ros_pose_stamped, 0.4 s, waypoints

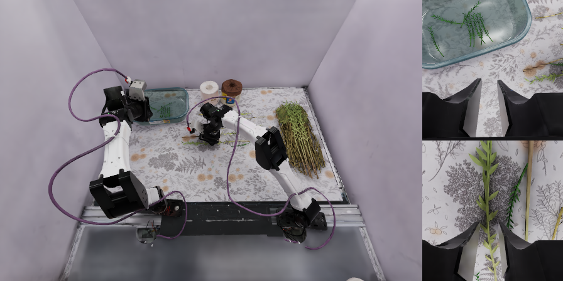R 343 108 21, -4 40 -92, 100 9 -1, 26. L 347 380 231, 81 -12 -58, -14 -99 1, 22. Camera -145 41 850, 51 7 -86, 9 -100 -3
right_pose: {position: {x: 0.3430, y: 0.1080, z: 0.0212}, orientation: {x: -0.661, y: -0.722, z: -0.135, w: 0.154}}
right_gripper: {position: 0.0260}
left_pose: {position: {x: 0.3469, y: 0.3796, z: 0.2306}, orientation: {x: 0.885, y: -0.060, z: 0.460, w: 0.035}}
left_gripper: {position: 0.0223}

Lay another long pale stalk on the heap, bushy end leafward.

right_pose: {position: {x: 0.3408, y: 0.1059, z: 0.0125}, orientation: {x: -0.663, y: -0.722, z: -0.127, w: 0.153}}
right_gripper: {position: 0.0255}
left_pose: {position: {x: 0.3471, y: 0.3796, z: 0.2305}, orientation: {x: 0.885, y: -0.060, z: 0.459, w: 0.035}}
left_gripper: {position: 0.0229}
